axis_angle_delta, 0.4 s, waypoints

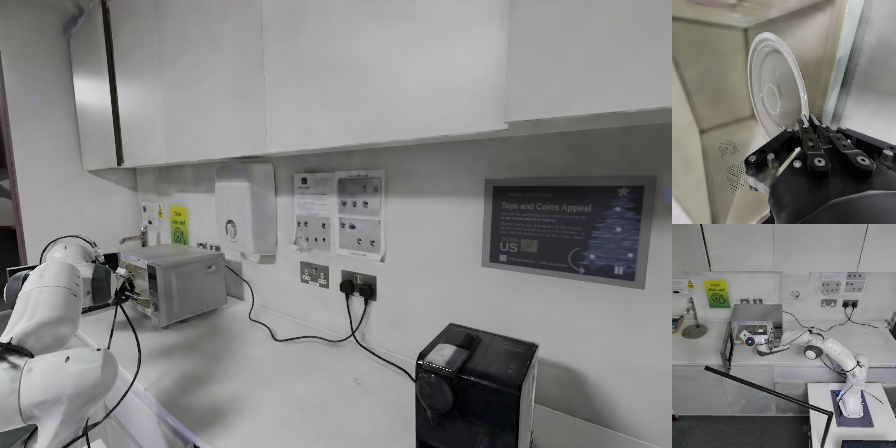R 777 -447 74, 15 -80 -58, -9 58 -81, 7. Camera -760 80 555, 63 -77 -13, -78 -63 -1

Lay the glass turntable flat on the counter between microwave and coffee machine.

position: 0.0 0.6 0.9; rotation: -0.82 -0.37 0.42 0.4; gripper: 0.0
